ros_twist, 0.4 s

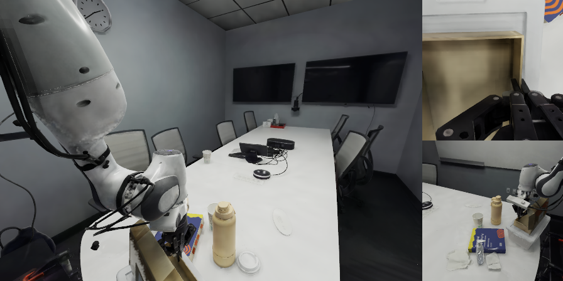R 397 -203 165, 1 -1 -100, 94 -34 1, 4. Camera 104 -516 653, 81 52 -27, 53 -85 -1

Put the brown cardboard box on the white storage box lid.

twist: {linear: {x: 0.001, y: 0.000, z: 0.000}, angular: {x: 0.00, y: 0.00, z: 0.00}}
gripper: {position: 0.000}
